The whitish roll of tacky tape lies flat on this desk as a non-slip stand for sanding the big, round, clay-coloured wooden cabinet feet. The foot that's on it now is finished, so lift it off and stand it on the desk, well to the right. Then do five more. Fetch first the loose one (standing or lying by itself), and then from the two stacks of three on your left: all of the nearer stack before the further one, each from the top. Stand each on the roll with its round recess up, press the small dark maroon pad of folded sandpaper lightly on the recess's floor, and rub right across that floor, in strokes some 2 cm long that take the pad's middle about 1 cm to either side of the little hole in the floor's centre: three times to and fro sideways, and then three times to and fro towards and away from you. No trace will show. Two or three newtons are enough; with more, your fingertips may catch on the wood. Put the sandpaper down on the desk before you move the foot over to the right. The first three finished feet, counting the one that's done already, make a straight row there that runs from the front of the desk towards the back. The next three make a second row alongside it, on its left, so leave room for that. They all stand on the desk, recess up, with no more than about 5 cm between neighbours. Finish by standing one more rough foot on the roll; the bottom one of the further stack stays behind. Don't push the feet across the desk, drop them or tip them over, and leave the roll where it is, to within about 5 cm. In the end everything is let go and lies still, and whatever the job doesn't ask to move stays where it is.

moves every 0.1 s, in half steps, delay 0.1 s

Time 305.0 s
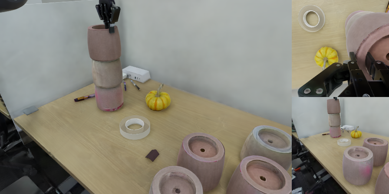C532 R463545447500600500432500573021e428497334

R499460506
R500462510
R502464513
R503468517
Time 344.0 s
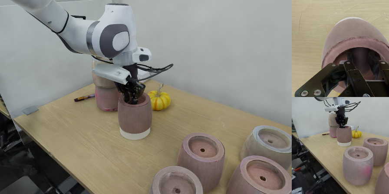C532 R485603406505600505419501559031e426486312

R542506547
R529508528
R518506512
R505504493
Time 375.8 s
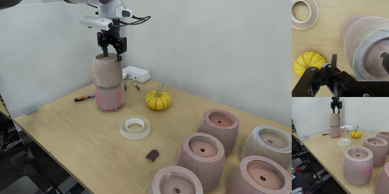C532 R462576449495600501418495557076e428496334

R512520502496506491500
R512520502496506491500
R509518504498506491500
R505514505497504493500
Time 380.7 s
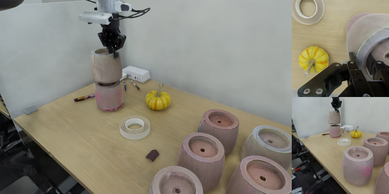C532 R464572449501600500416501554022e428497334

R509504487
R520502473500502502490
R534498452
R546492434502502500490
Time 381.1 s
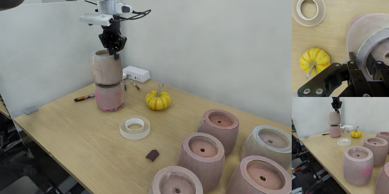C532 R465573448500600499416501554022e428497334

R550488422
R549486416504500501490
R548486414
R547488416
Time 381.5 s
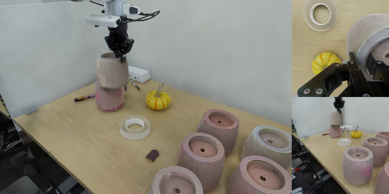C532 R473573437500600497417502556022e429493328

R547490420506500501490
R546492422508500502490
R546492423508500502490
R544492423507500504490
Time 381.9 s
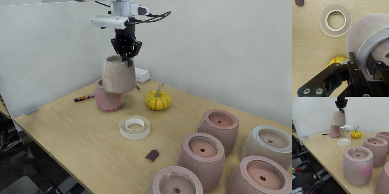C532 R481572425501600496418503557022e428489320

R544492423507500504490
R546494423507500504490
R545504425508500502490
R545514429508500502490
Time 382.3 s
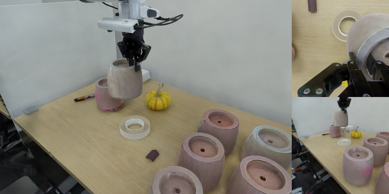C532 R489572413500600496418503558022e427487314

R539532438508500502490
R533548445508500502490
R524564460508500502490
R516574471508500502490
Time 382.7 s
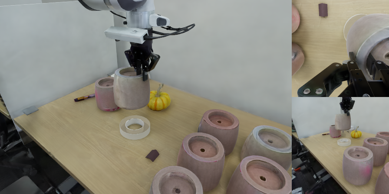C532 R495576404500600496419503559022e427486310

R507576485508500502490
R503574495508498502490
R502550502506498501490
R504546509506498501490
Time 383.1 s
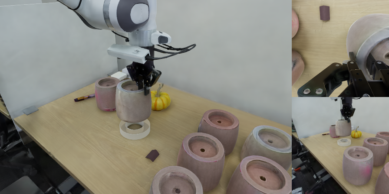C532 R497588400501600497420502560022e427486310

R508542512506500501490
R509534514506500501490
R507534514506500501490
R508532512
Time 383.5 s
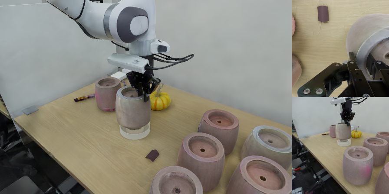C532 R496596399501600497420502559022e428486312

R508530512506500501490
R508520512
R508518512
R508516512
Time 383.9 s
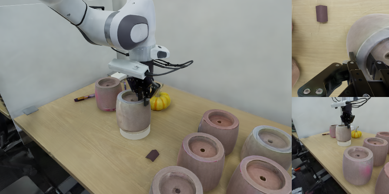C532 R496600399501600497420502560022e429487313

R508518512
R508514512
R508514512
R508514512
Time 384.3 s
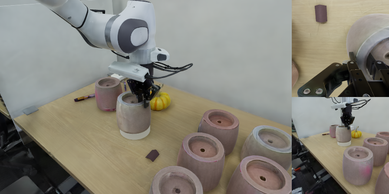C532 R496602399501600497420502560022e430487314

R508510512
R508508510
R508506512
R508506512
R508506512
R508506512
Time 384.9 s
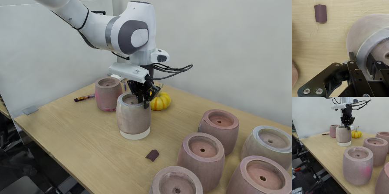C532 R496603399500600498420502560022e430487314

R506506509
R505504505
R503504507
R499502504
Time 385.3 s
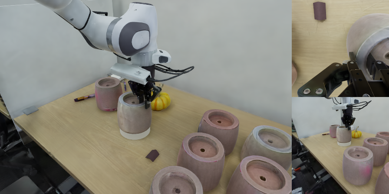C532 R497603400500600500420500560022e430488314

R499502504
R499502504500500500540
R499502504500500500540
R499502504500500500540
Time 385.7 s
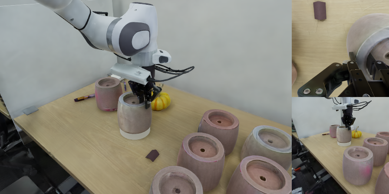C532 R498603401500600500420500560027e430488315

R498504500498498502536
R498494491495500503524
R498480489495500503511
R497454485
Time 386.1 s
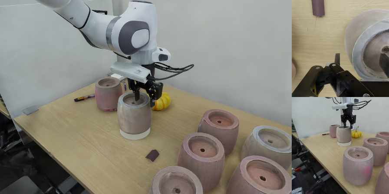C532 R498602402501600502419500559068e430488315

R495432483
R493416472495500503520
R491408464496500501520
R491410455496500501520
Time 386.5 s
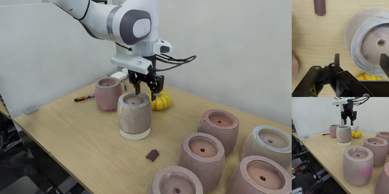C532 R498594403500600501420499559075e429487313

R491416453496500501507
R493434456
R494450460
R496472467
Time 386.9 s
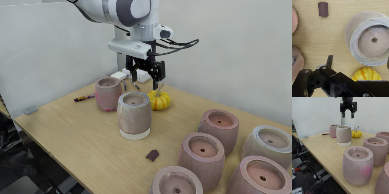C532 R498582400500600502420499560088e426485308

R498486471494498501500
R497496473494498501500
R499498473494498501500
R499498473494498501500
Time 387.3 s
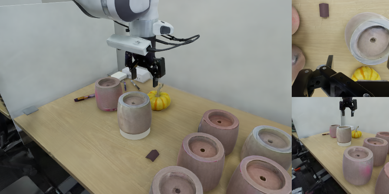C532 R497580400500600502420498560088e425484306

R499498473494500501500
R498496477
R502496482
R500496488
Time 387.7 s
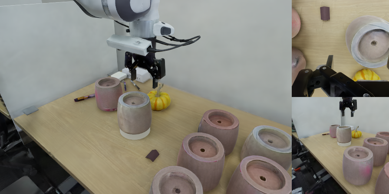C532 R497580398498600501420498560088e425484306

R500498492
R499500494
R499502496
R498504498
